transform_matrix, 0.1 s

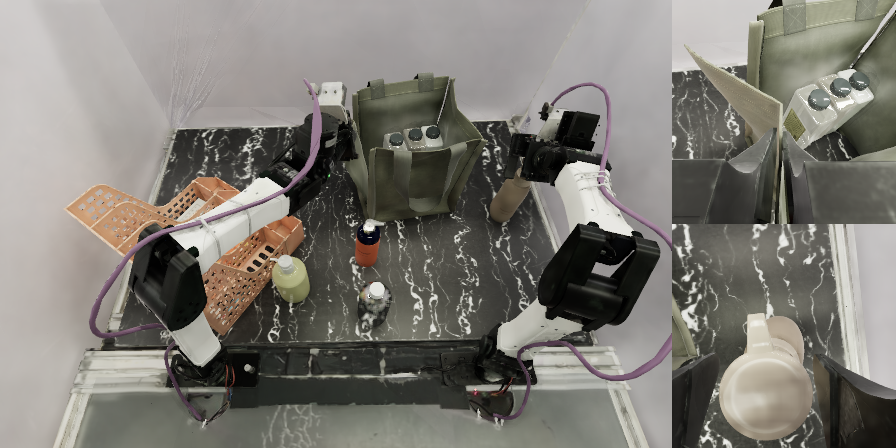R 424 -433 164, 71 -11 -69, -15 -99 0, 76. L 444 -11 282, 92 -35 -18, -31 -92 23, 3. Camera -125 10 846, 51 2 -86, 0 -100 -2
right matrix: 0.684 -0.152 0.713 0.424 -0.105 -0.988 -0.111 -0.433 0.722 0.001 -0.692 0.164; gripper: 0.076
left matrix: 0.250 -0.311 0.917 0.444 0.155 -0.922 -0.355 -0.011 0.956 0.231 -0.182 0.282; gripper: 0.003

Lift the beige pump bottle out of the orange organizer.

right matrix: 0.705 -0.152 0.693 0.418 -0.117 -0.988 -0.098 -0.431 0.700 -0.012 -0.714 0.159
left matrix: 0.258 -0.310 0.915 0.444 0.155 -0.921 -0.356 -0.011 0.954 0.234 -0.190 0.279; gripper: 0.000
